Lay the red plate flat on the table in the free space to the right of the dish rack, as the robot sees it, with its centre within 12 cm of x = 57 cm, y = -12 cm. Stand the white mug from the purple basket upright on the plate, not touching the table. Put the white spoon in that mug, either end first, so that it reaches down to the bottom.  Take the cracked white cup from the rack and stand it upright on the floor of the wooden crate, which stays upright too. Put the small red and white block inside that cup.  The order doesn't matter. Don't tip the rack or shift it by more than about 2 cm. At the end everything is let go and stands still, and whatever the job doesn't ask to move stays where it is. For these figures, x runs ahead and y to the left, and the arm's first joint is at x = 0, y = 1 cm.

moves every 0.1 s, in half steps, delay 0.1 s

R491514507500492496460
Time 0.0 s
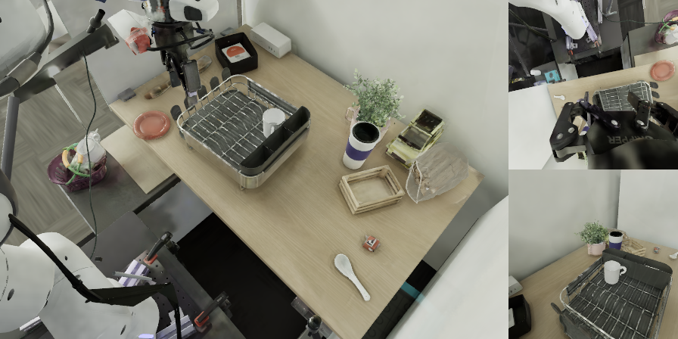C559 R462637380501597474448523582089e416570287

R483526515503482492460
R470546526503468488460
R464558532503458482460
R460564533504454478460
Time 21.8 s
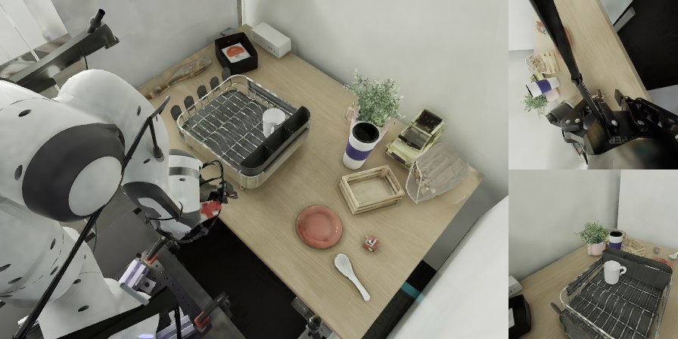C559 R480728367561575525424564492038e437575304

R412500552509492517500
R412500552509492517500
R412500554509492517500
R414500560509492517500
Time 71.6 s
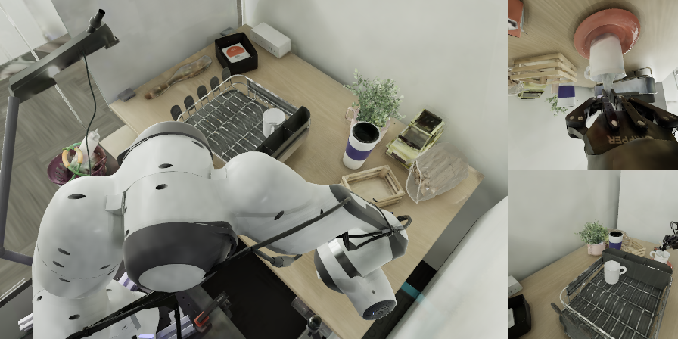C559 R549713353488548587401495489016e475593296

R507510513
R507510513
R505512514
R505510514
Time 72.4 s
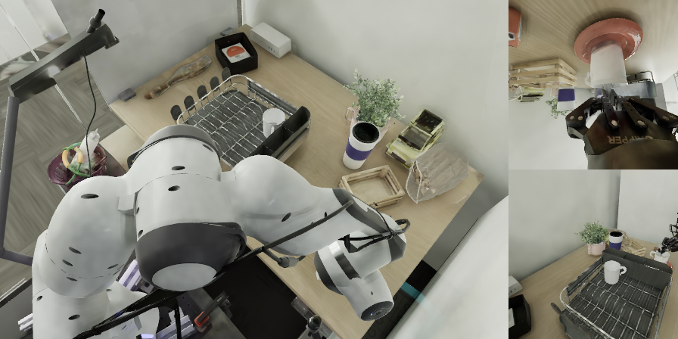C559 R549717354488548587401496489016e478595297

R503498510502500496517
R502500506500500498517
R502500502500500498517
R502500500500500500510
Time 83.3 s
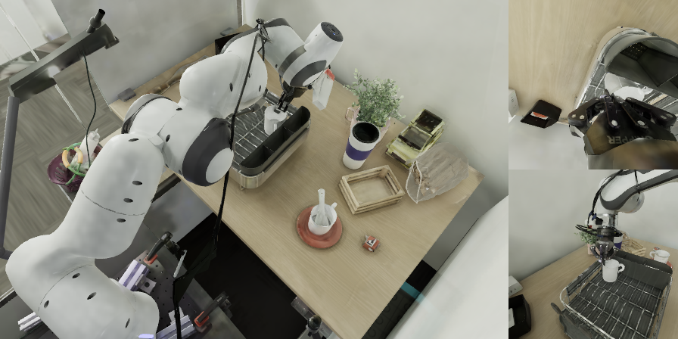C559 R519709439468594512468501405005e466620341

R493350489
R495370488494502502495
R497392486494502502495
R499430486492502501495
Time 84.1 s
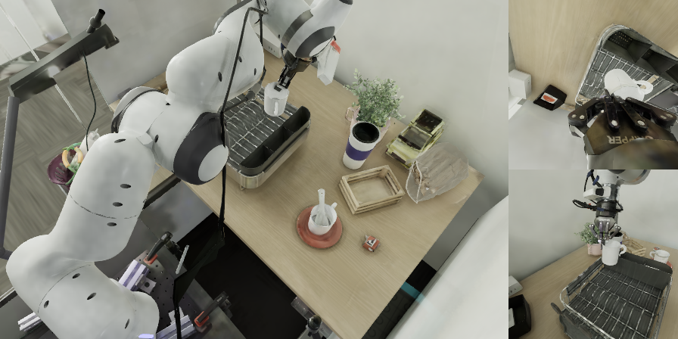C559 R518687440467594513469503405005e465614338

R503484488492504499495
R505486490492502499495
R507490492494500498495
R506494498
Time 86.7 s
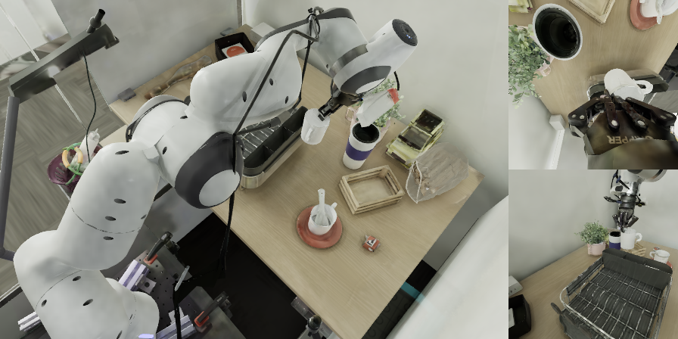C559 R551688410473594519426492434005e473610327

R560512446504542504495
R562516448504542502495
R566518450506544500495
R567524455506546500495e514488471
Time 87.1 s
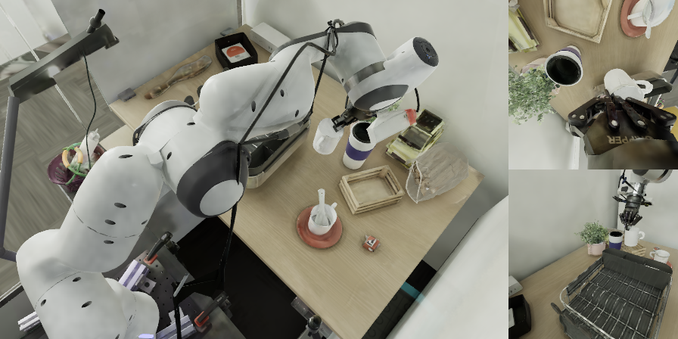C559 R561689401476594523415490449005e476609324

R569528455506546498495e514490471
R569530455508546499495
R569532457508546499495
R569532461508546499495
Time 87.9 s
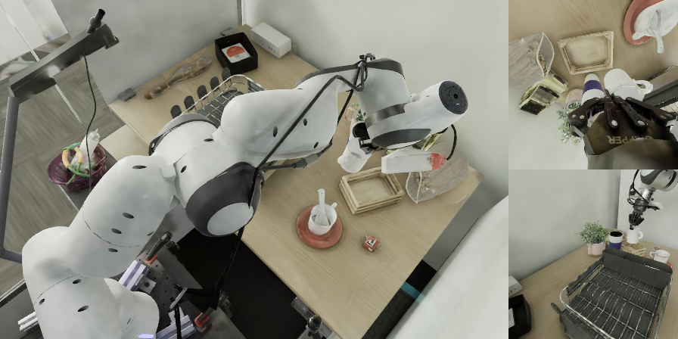C559 R583697386490594532401493489005e481612318

R573538459506544496495
R558528472506534496495
R554524478504530496495
R549520483504528496495
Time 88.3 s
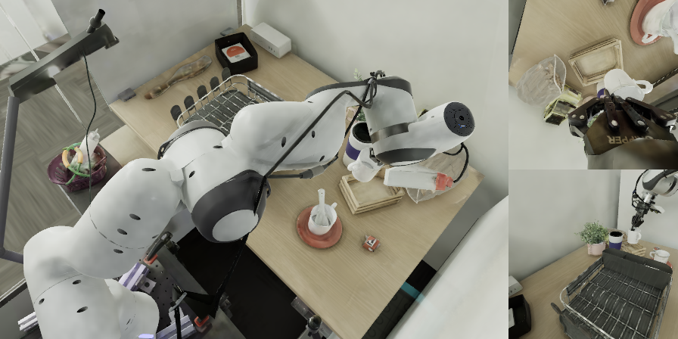C559 R592702380497594533401494509005e484615317

R549518485504526496495
R547516485506524496495
R541514489506520496495
R537512491504518496495
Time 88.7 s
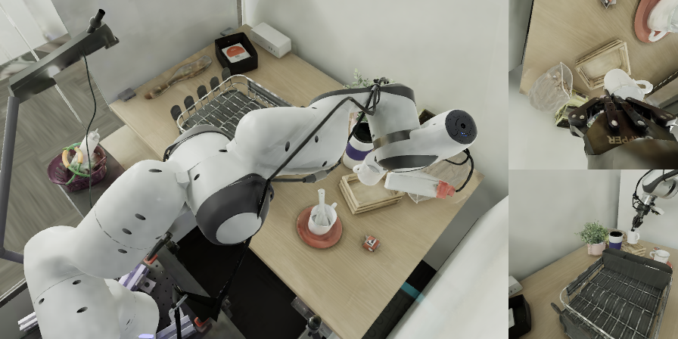C559 R597705378500594534402494518005e485617317

R535510490504516496495
R535510492504514494495
R535510492504514494495
R533512490504514496495
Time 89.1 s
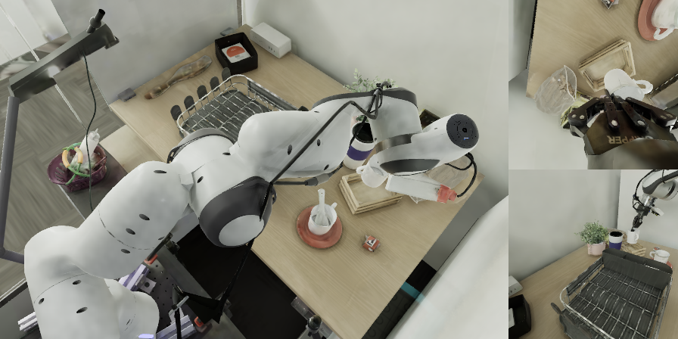C559 R599706377503594534403495523005e486619317

R531510490504514496495
R527508492504512496495
R523504494504510496495
R520502497504508496495
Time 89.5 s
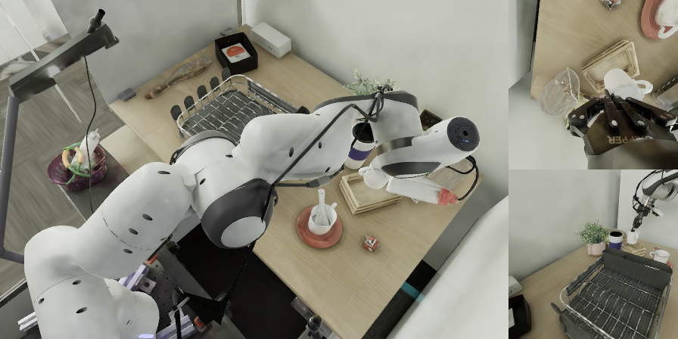C559 R601707376503594533403495526005e487620317

R518502497504506496495
R518502497504506496495
R516502495504506496495
R514502495504506496495
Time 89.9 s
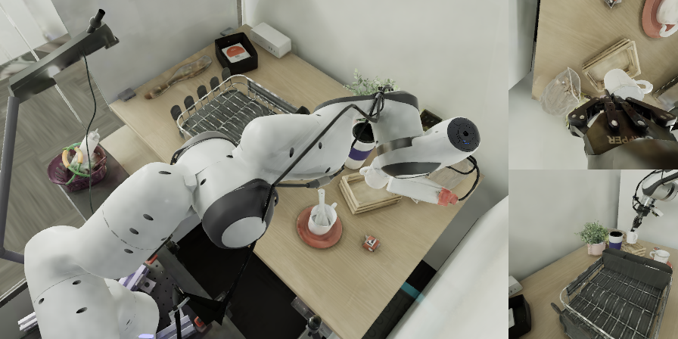C559 R602707376505594534404495527005e487621317

R508502497
hold
hold
R496500500
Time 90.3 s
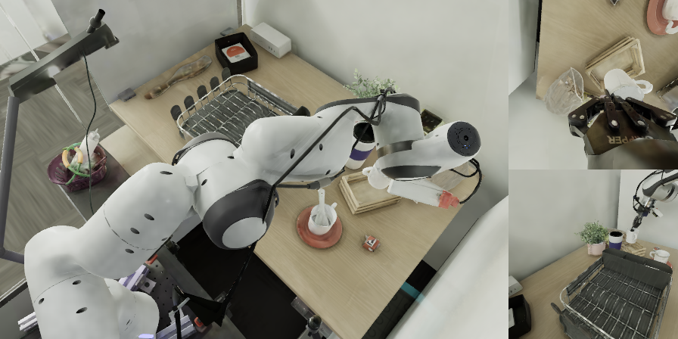C559 R604707376507593535404496529005e487621317

R496500500
R494500500
R494500500
R494500500
R494500500
R496498500
R496498500
R496496500
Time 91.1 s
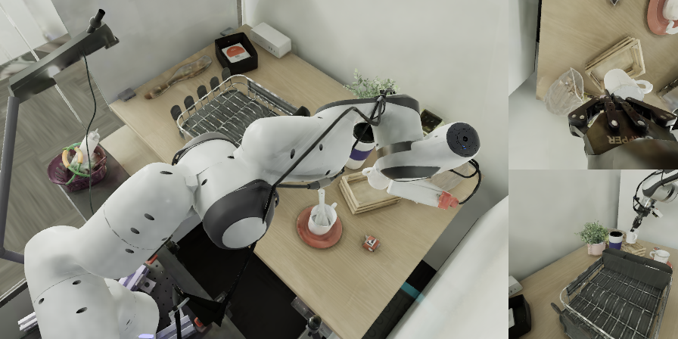C559 R604708376507593535404496529005e487621317

R496496500
R496496500
R496496500
R498496498
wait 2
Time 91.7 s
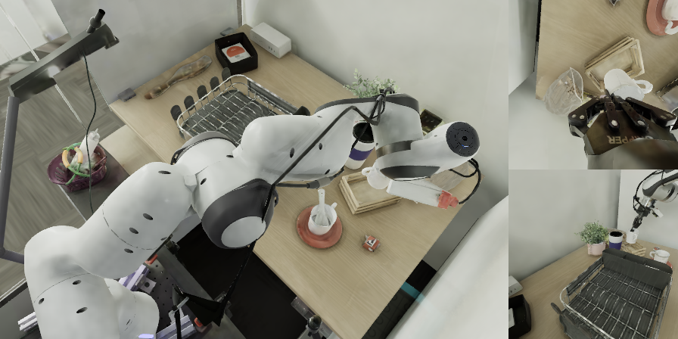C559 R603707376507593535404496529005e487621317

hold
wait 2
R502526500
R504550498
R506566498
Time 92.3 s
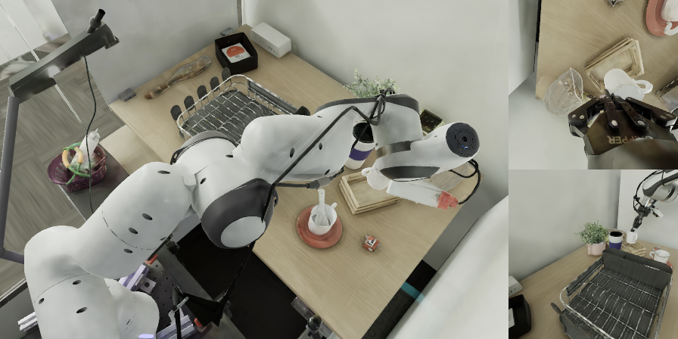C559 R603708375506593535404496529005e487621317

R508574501498502498495
R510560505
R510552507
R509544509
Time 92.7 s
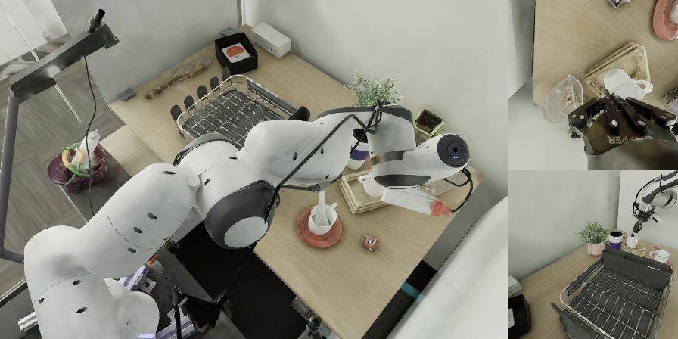C559 R603716374507594534405496530005e488623317

R511532509
R512530507
R512528507
R511524509
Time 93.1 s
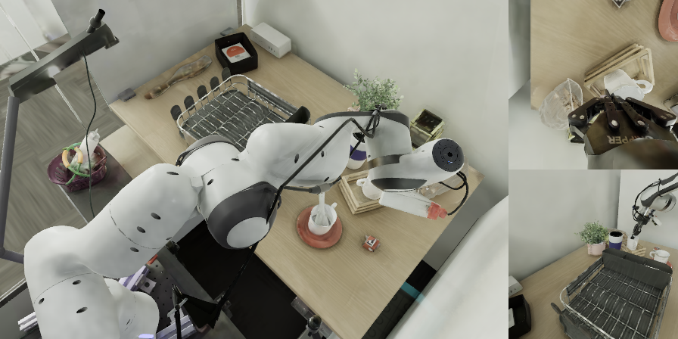C559 R603720374507594534405496530005e488625318

R511524509
R511524509
R511524509
R513524509
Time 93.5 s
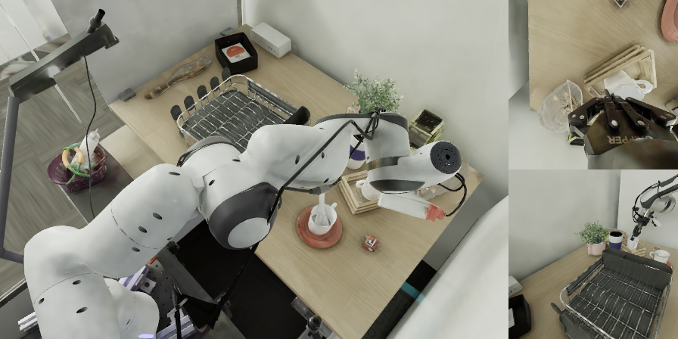C559 R602723373507594533405496530005e489626318

R513524509
R513524511
R513520511
R513516511
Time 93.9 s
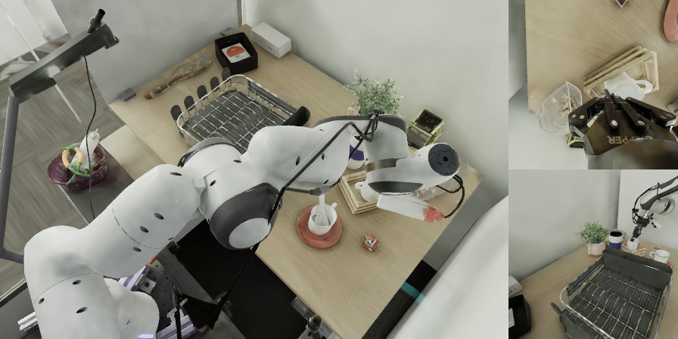C559 R602724373507594533405496530005e489627318

R513512511
R515510511
R515510509502500498518
R513510509502500498518
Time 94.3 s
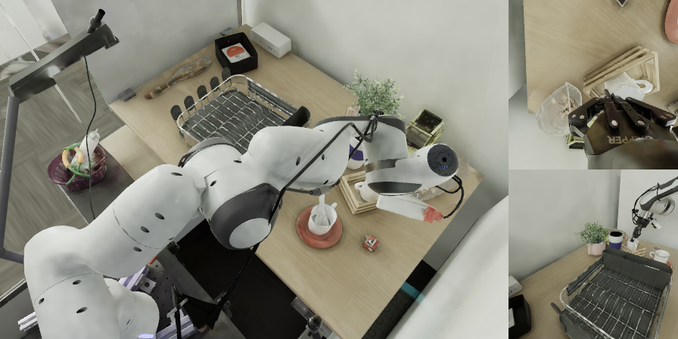C559 R602725373507594533405496530006e489627318

R515508509502500498517
R514506507502500498508
R512502505
R508500503
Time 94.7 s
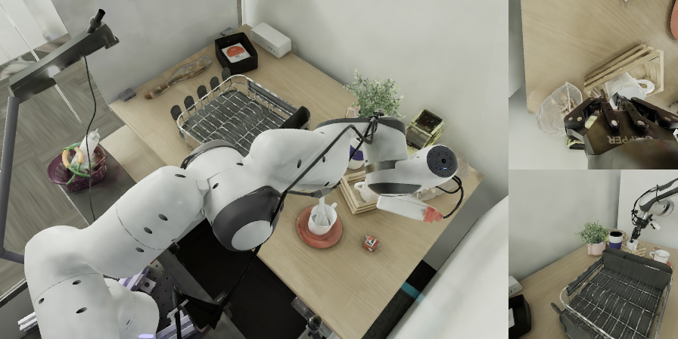C559 R603726374507594534405497530023e490629318

R504498502
hold
R496498502
R496498500
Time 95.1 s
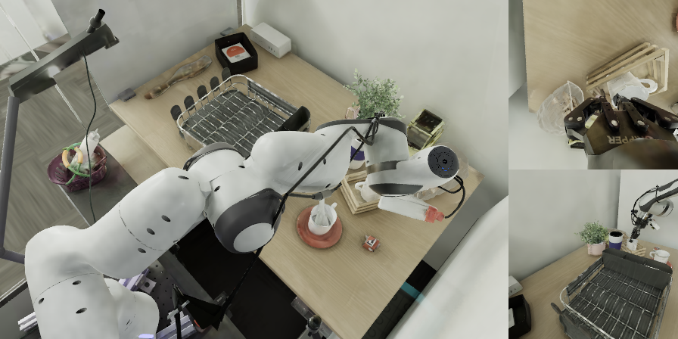C559 R605726375508594534405497530023e490630318

R496498500
R496498498
R496500498
R496500498
R496500498
R496500498
R496500498
R496500498
R496500498
R496500498
R496500498
R496500498
R496500498
R496500498
R496500498
R496498498
R496498500
R496498500
R496498500
R496498500
R498496500
R498496500
R498496498
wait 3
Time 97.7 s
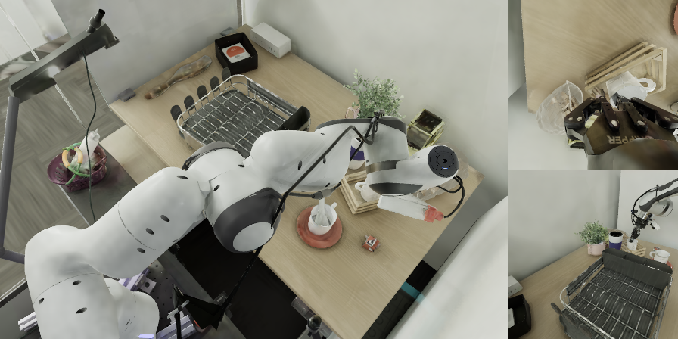C559 R604726375508594535405497530023e490630318

hold
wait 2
R502474500
R502446500
R497426488498502500500
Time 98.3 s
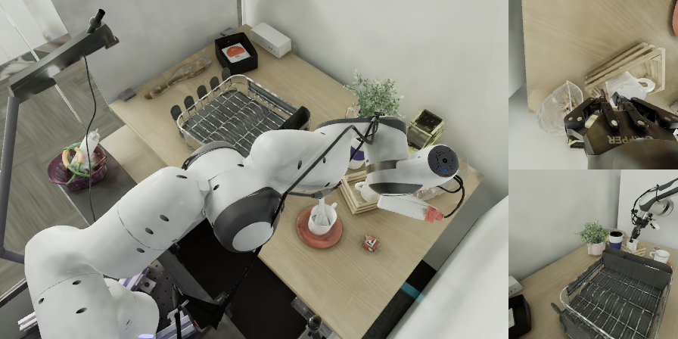C559 R604724375508594534405497530023e489628318

R492416475498506502500
R479446452496512504533
R469480434494516504533
R461510421492520503530
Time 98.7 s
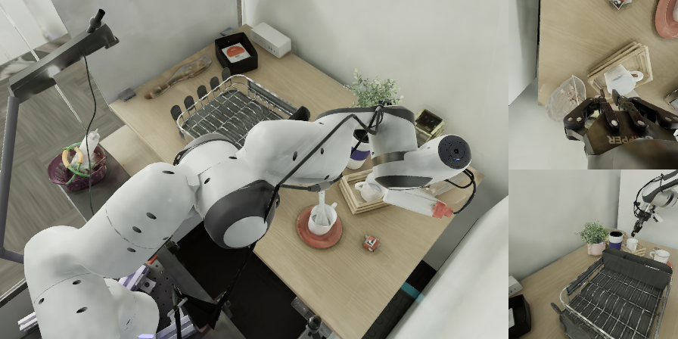C559 R604714371509594534406497533030e487621317

R462526419492522501521
R463530421492522499513
R463526425494520500500
R463522427494520498500
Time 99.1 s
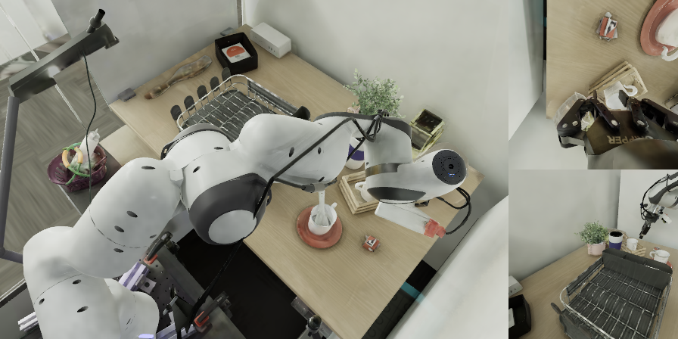C559 R598718357508596528410495543056e483613315

R463518429496522498500
R463516431496524496500
R464514435496526496500
R475508456496520496500
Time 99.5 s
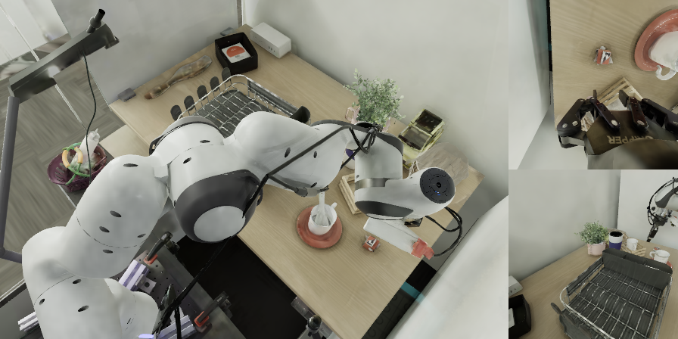C559 R592722345510597524415496553056e480607314

R478506464498518494500e481470489
R484504471498516494500e485474489
R486504471498516494500
R490504477498512494500
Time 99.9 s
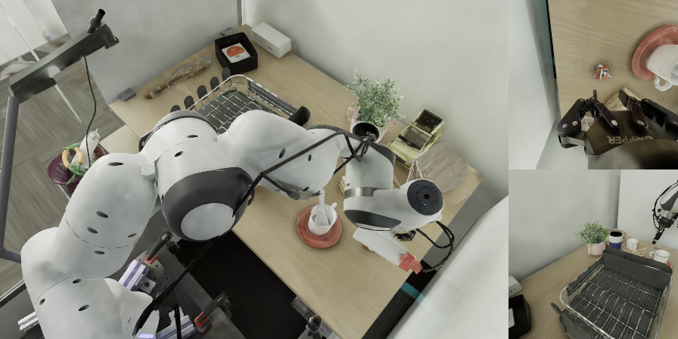C559 R588723339511597521419497559056e478604313

R495502482498510494500
R499500486498508494500
R501498488498508494500
R503498488496506494500
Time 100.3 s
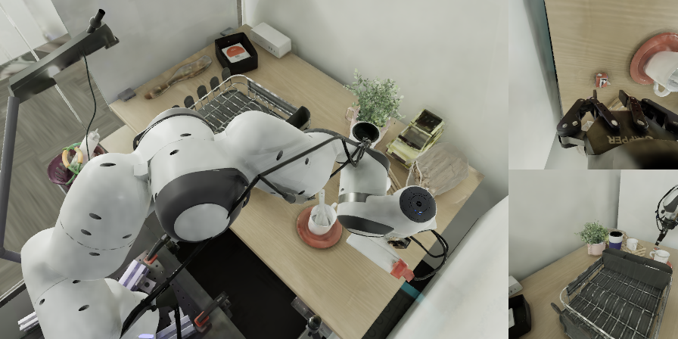C559 R586725335512597520422497563056e477601312

R505498488496506494500
R505498488497506492500
R509498493497506492500
R510498497499504492500
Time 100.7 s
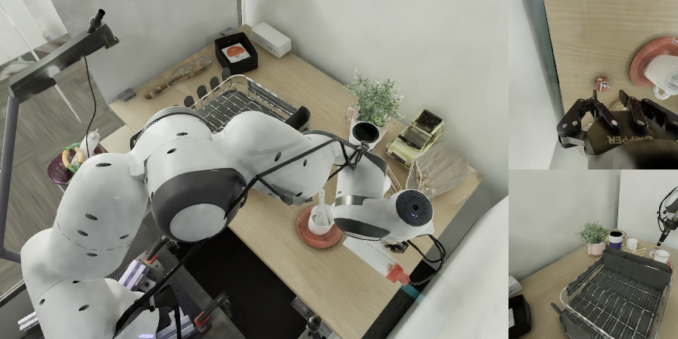C559 R584725332513597519425497566056e476600312

R512496501498502494500
R514494505498502494500
R516494505498500494500
R516494507498500494500
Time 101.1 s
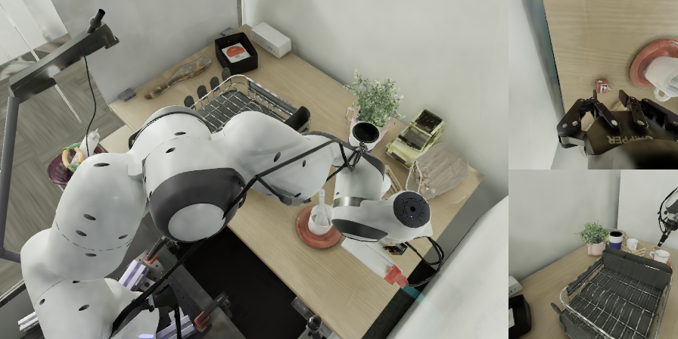C559 R584725332513597518425497566056e476600312

R516494505498500494500
R516496505498500494500
R512498505
R508500503
R506500502
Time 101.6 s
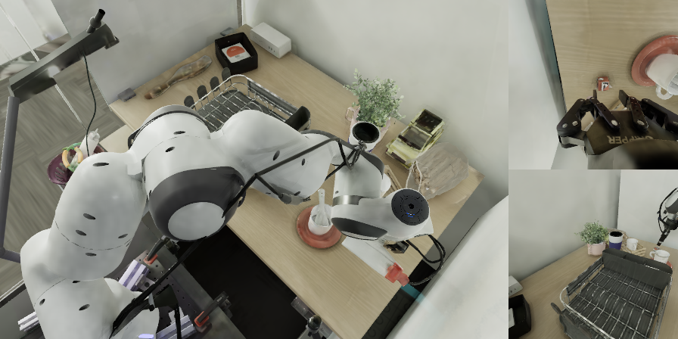C559 R585724332515597518425500566056e475600312

R504502500
hold
hold
hold
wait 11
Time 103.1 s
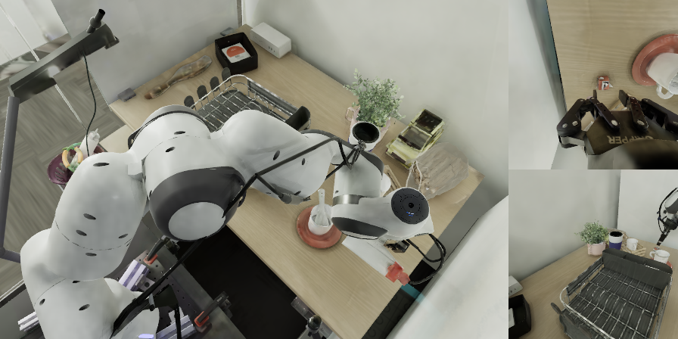C559 R585724332516597518425500566056e475600312

hold
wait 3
R500518500500496500500
R500536500500492500500
R502546498500490500500
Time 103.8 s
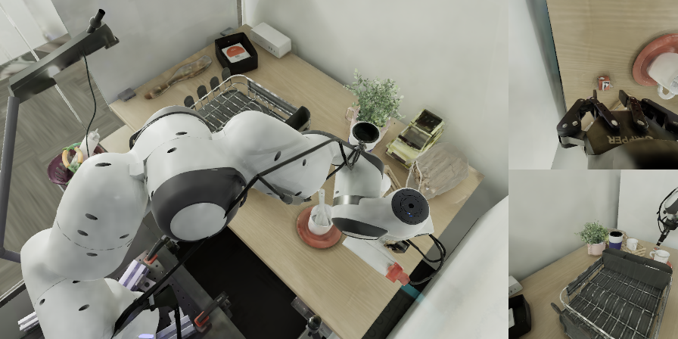C559 R585726333515597518425500566056e476601312

R504550496500488498500
R508542499500490498500
R508534501502492498500
R508522505502494498500
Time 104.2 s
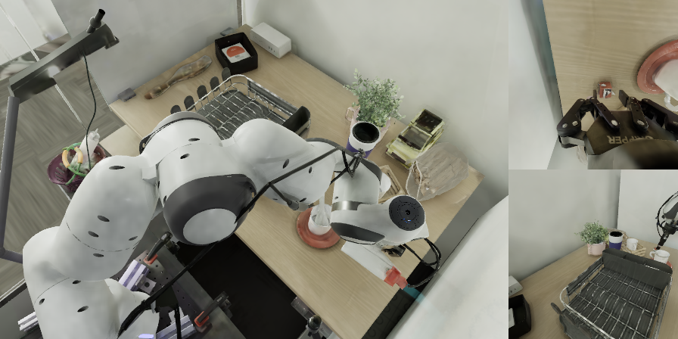C559 R585733332514598517422500563056e479604312

R508516505504496496500
R506512504504496496500
R504512504504496496500
R504512504
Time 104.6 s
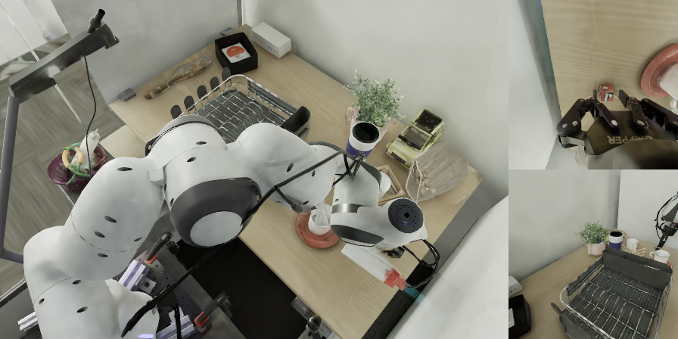C559 R585736332514598517422500562056e481606312

R504512504
R504508506
R504506504
R504502504
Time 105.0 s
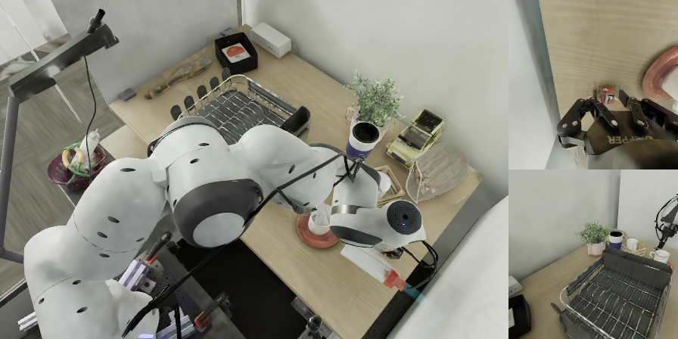C559 R585737332514598517421500562056e481607312

R504500504
R504500504504498498460
R504500504504498498460
R502500504502498498460
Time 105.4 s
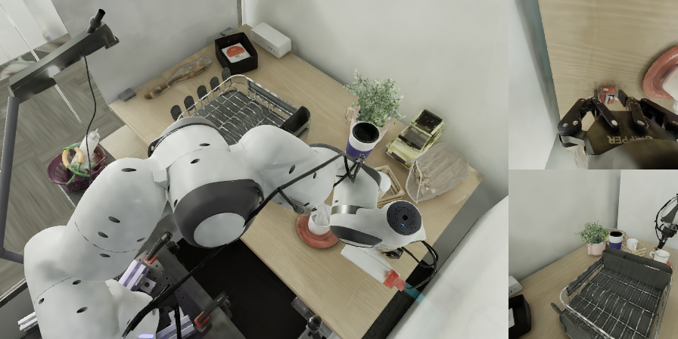C559 R586737332514597518421500562049e481607313

R502500502502498498460
R500500500500500498465
R500500500500500500471
R500500500500500500471
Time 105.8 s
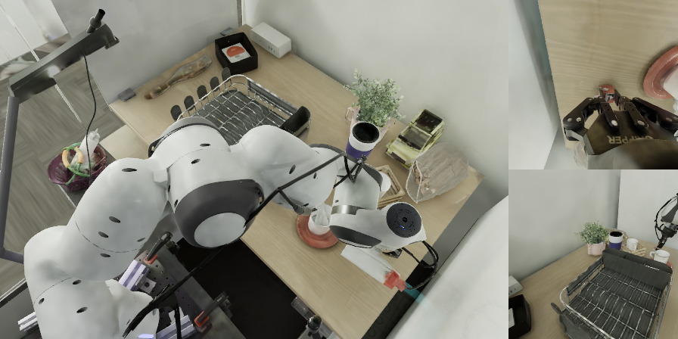C559 R586737332515597519421500561028e481607313

R498500500500500500471
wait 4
R498480500
R498460500
R498434500
R496412500
R490410497
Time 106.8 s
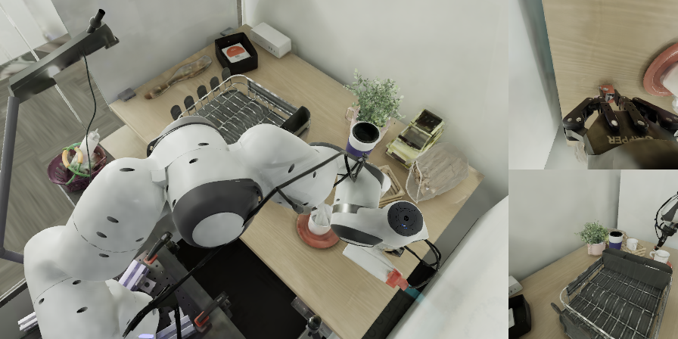C559 R588733333517597520421501561028e480605312

R480418495498500506490
R474444492497502508490
R471468490495502510490
R467484488495502510490
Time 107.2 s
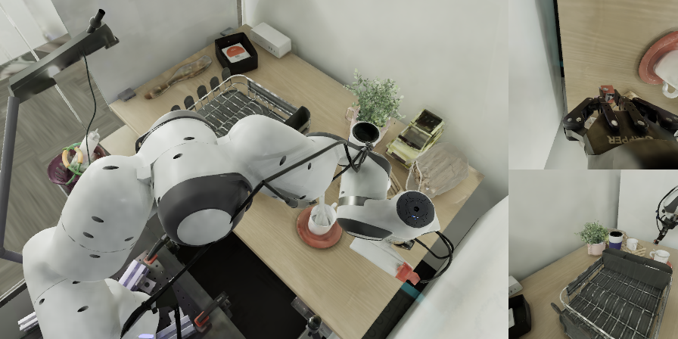C559 R590724334518596521420502561028e478602311

R469492488495502510490
R469492488495502508490
R471490488495502508490
R475488490498502506490
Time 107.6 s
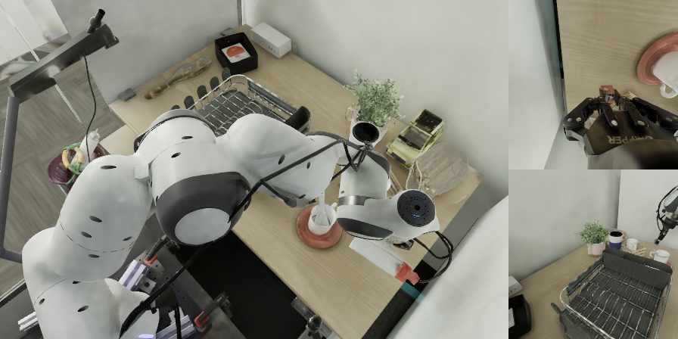C559 R589724333517597520421501561028e477601311

R482488495
R488490497
R496496498
hold
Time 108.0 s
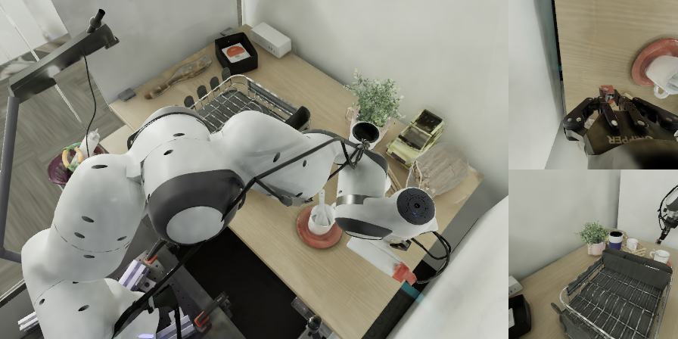C559 R586722332515597519421500561028e475599311

R502504500
R504504502
R504504502
R506502502
R506502502
R506502500
R506502500
R506502500
R506502500
R506502500
R506502500
R506502500
R506502500
R506502500
R512494523
R517486545
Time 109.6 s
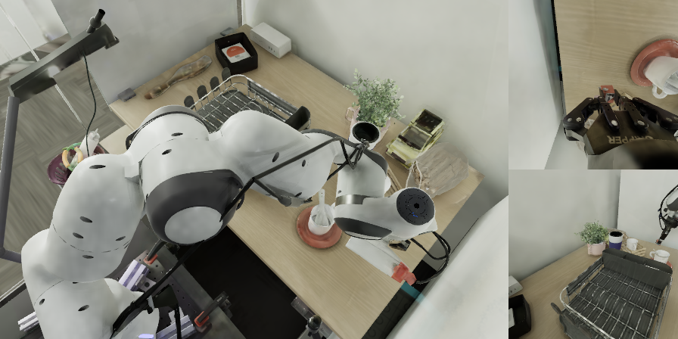C559 R586722333515597519421500561028e475599311

R521480568
R520476582
R518474585500500504490
R520474584
